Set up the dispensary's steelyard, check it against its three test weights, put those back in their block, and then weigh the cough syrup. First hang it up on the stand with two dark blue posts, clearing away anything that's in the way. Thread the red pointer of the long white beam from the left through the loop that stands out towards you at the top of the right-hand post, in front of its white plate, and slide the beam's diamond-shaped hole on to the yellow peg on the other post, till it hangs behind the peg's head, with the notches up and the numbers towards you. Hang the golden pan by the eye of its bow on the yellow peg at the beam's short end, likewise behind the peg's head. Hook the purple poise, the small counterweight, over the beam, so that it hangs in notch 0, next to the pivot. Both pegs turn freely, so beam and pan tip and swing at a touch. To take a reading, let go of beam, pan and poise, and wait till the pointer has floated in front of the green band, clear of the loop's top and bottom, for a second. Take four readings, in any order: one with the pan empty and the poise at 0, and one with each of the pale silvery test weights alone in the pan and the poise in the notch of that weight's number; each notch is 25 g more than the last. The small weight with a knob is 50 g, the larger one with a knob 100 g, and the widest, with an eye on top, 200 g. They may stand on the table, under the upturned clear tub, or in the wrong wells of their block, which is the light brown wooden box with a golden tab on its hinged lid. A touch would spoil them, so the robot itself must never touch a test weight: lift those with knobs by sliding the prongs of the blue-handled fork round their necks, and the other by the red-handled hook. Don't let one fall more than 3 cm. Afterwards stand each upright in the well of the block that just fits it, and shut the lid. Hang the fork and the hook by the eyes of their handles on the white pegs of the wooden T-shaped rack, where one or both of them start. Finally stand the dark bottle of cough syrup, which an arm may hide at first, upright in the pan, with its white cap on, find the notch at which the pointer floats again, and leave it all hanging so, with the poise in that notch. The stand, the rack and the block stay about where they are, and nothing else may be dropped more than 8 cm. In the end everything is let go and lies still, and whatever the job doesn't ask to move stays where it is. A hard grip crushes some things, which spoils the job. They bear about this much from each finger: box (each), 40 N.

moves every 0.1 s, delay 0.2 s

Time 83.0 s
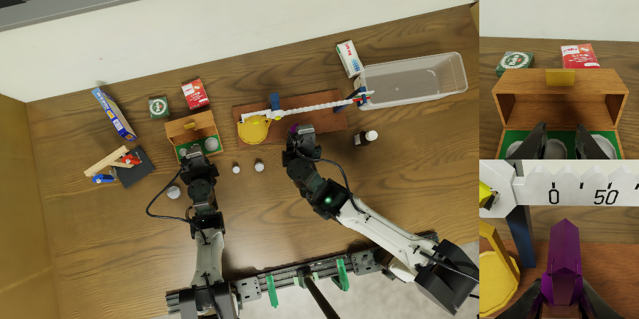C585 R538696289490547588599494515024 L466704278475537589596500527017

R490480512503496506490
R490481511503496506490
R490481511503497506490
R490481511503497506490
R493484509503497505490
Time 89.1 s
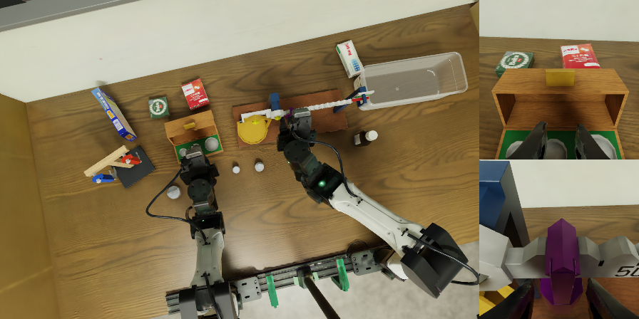C585 R534694300489544589599498514037 L466704278475537589596500527017

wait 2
R499498500
R499498501
R499498501
R499498501
R499498501
R499498500
R499498500
hold
R499498500
hold
R500494491
R500490482
R502490474
R503489471
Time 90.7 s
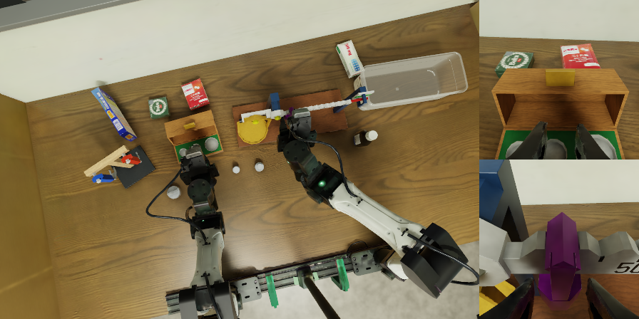C585 R535696299489546588599498514037 L466704278475537589596500527017

R503491473
R505494478
R505494484
R504495486
R503496487
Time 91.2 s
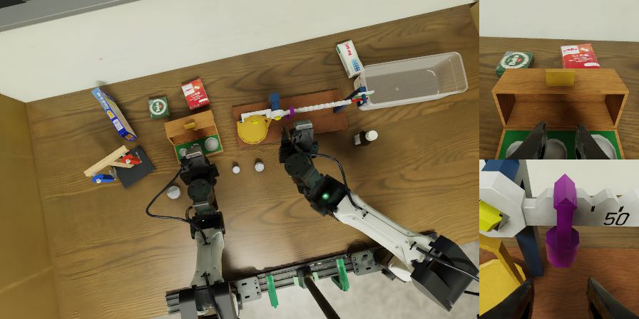C585 R536695290488546588599498514037 L466704278475537589596500527017

R503497486
R503497486
R503495487
R502494489
R502493491
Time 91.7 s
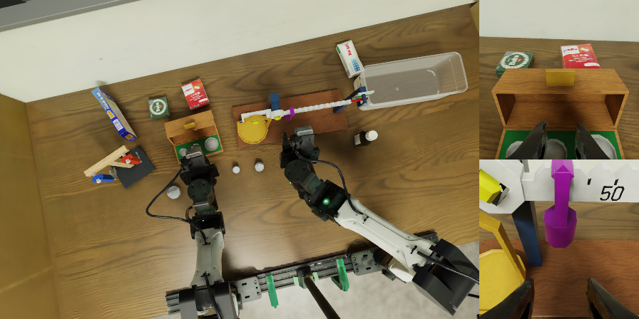C585 R537696287488547588599498514037 L466704278475537589596500527017

R501493493
R501492494
R501492494
R501492494
R501492494
R500493496
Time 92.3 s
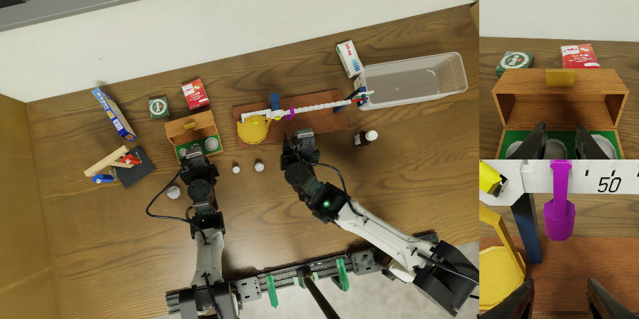C585 R537696286489546588599498514037 L466704278475537589596500527017

R501496498
hold
hold
hold
hold
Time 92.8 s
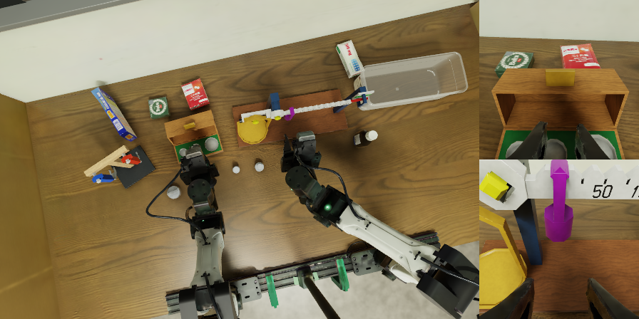C585 R537695285489545589599498513037 L466704278475537589596500527017

hold
hold
hold
hold
hold
hold
